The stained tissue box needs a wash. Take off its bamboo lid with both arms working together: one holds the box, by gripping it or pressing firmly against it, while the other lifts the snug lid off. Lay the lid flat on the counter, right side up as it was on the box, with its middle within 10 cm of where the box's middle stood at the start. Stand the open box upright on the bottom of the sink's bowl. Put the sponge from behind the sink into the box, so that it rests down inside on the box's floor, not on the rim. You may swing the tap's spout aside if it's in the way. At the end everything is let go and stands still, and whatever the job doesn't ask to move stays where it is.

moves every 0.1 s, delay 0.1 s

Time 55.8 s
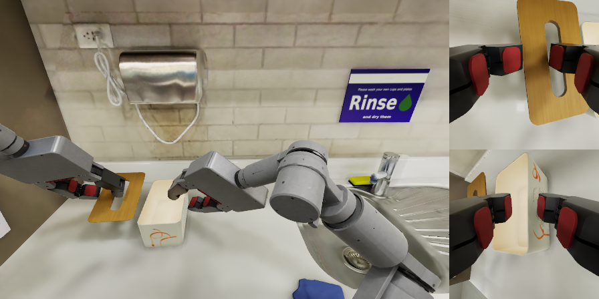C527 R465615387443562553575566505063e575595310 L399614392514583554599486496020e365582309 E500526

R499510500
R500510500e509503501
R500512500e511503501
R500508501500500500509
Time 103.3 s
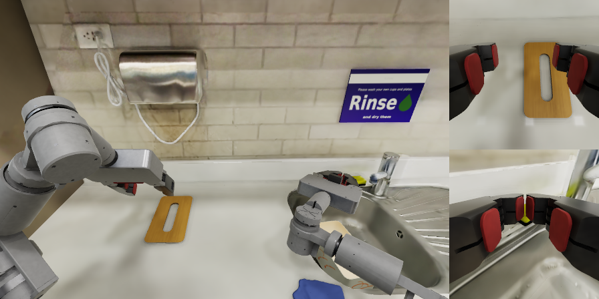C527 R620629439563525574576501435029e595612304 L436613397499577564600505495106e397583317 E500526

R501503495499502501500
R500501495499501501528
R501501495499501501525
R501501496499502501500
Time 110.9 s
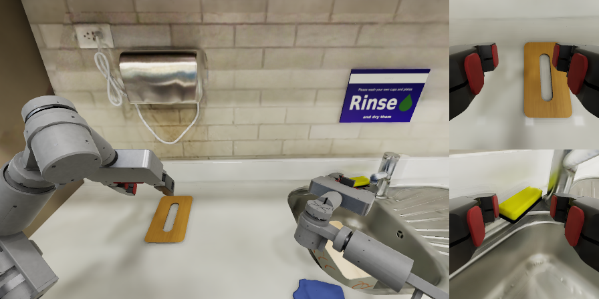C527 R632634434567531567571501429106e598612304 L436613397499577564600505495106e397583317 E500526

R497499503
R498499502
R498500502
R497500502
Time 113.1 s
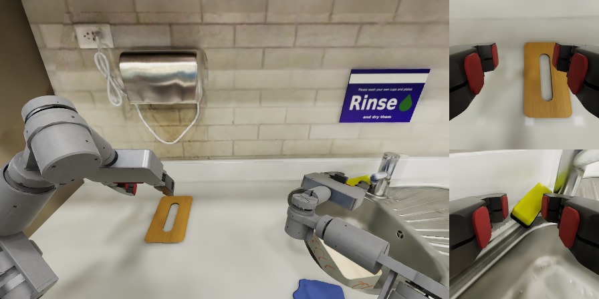C527 R630634440571531564567501425069e587604308 L436613397499577564600505495106e397583317 E500526

R503500500500500500506
R504501500
R505501500
R503500500
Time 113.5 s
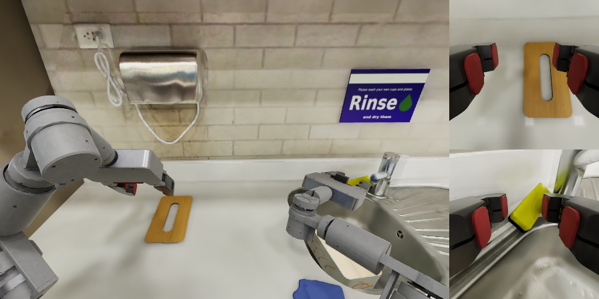C527 R631635440571531564567501425070e588604308 L436613397499577564600505495106e397583317 E500526

R503500501500500500505
R504501501499500500506
R504501500
R503500500
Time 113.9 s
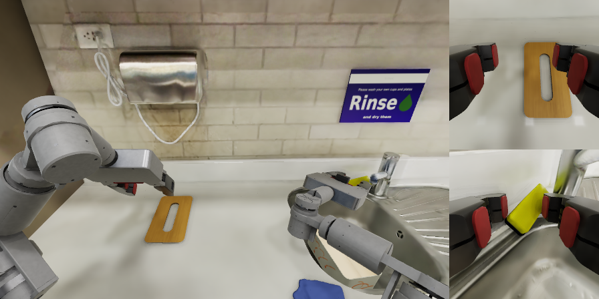C527 R632635440571531564567501426072e589604308 L436613397499577564600505495106e397583317 E500526

hold
R500500500500500500505
hold
hold
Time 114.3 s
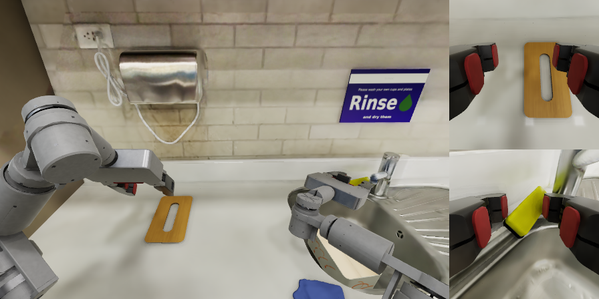C527 R633635440571531564567501426075e589604308 L436613397499577564600505495106e397583317 E500526

hold
hold
hold
hold
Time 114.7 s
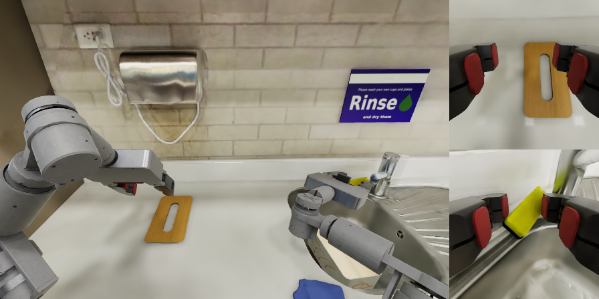C527 R633635440571531564567501426072e589604308 L436613397499577564600505495106e397583317 E500526

hold
hold
hold
hold
hold
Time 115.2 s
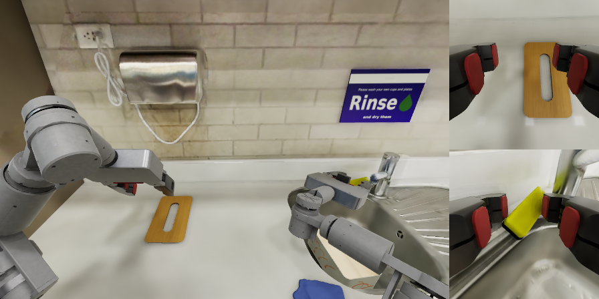C527 R633635440571531564567501426073e589604308 L436613397499577564600505495106e397583317 E500526

hold
hold
hold
hold
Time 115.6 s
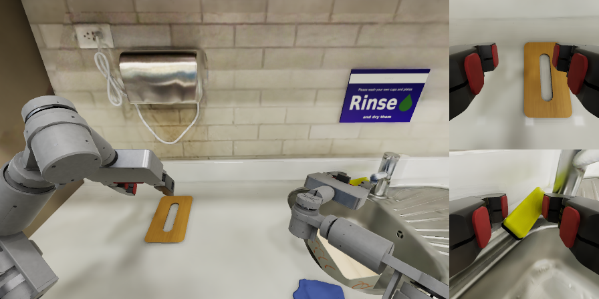C527 R633635440571531564567501426074e589604308 L436613397499577564600505495106e397583317 E500526

hold
hold
hold
hold
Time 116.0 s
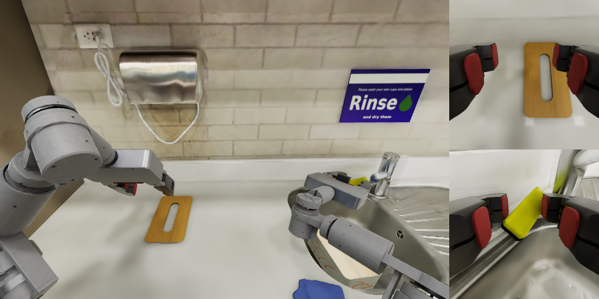C527 R633635440571531564567501426071e589604308 L436613397499577564600505495106e397583317 E500526

hold
hold
hold
hold
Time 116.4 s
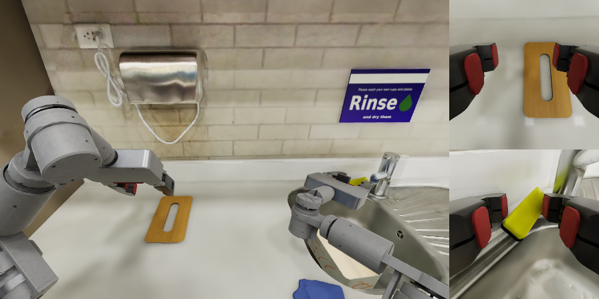C527 R633635440571531564567501426074e589604308 L436613397499577564600505495106e397583317 E500526

hold
hold
hold
hold
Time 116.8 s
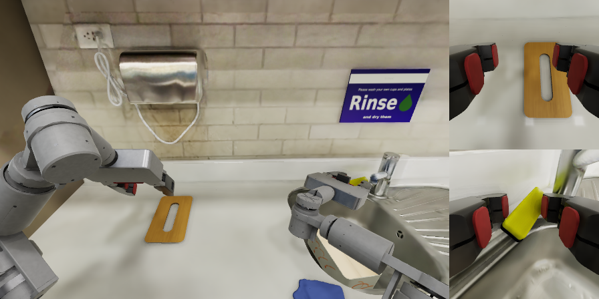C527 R633635440571531564567501426072e589604308 L436613397499577564600505495106e397583317 E500526

hold
hold
hold
hold
hold
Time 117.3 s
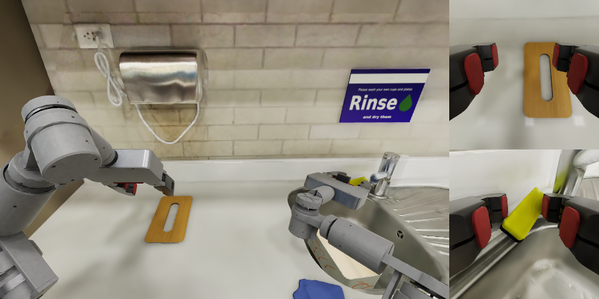C527 R633635440571531564567501426073e589604308 L436613397499577564600505495106e397583317 E500526

hold
hold
hold
hold
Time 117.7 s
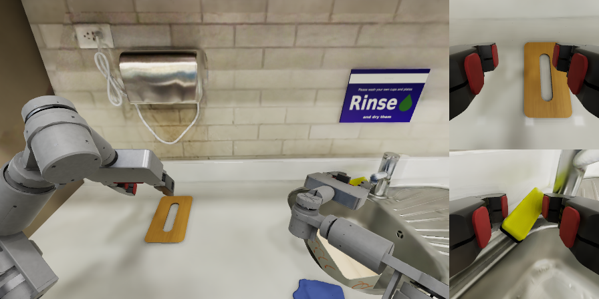C527 R633635440571531564567501426074e589604308 L436613397499577564600505495106e397583317 E500526

hold
hold
hold
hold
hold
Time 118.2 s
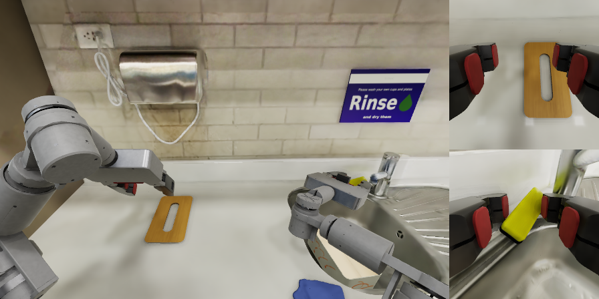C527 R633635440571531564567501426072e589604308 L436613397499577564600505495106e397583317 E500526

hold
hold
hold
hold
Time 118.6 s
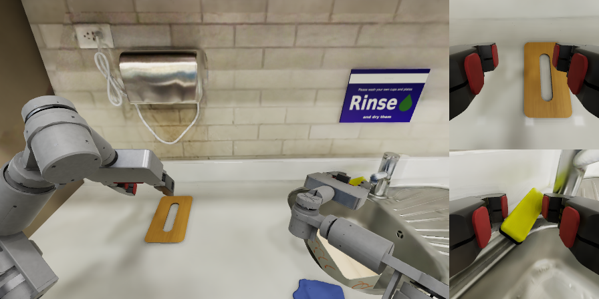C527 R633635440571531564567501426073e589604308 L436613397499577564600505495106e397583317 E500526

hold
hold
hold
hold
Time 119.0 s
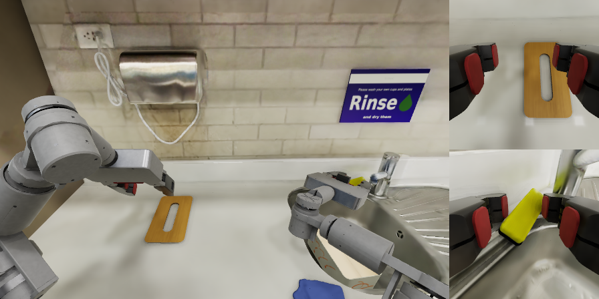C527 R633635440571531564567501426074e589604308 L436613397499577564600505495106e397583317 E500526

hold
hold
hold
hold
